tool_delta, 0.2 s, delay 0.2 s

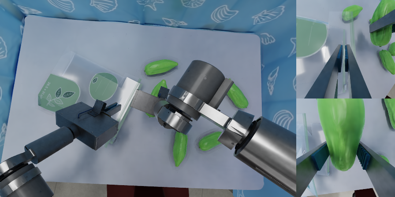R 44 526 47, -1 99 17, 93 7 -36, 49. L -89 533 32, 49 78 40, 85 -32 -42, 5. Camera 637, 4 99 12, 100 -4 0

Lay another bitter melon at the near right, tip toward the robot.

R503484488508523431459 L500500500500500500495
